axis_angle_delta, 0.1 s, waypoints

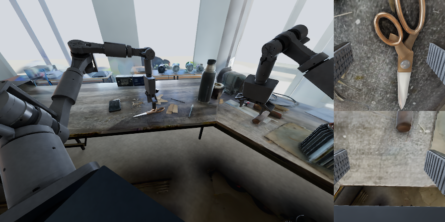R 669 -118 137, 47 -18 -86, -36 -93 0, 81. L 571 431 47, -1 0 -100, -56 -83 1, 80. Base. Head 29 35. Camera 48 27 460, 72 39 -58, 48 -88 0

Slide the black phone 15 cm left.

right position: 0.0 0.0 0.0; rotation: 0.41 -0.07 0.91 0.3
left position: 0.0 0.0 0.0; rotation: -0.76 -0.64 -0.04 0.3; gripper: 8.0
base: 1.0 -0.1 -0.4
head: -0.4 -0.1
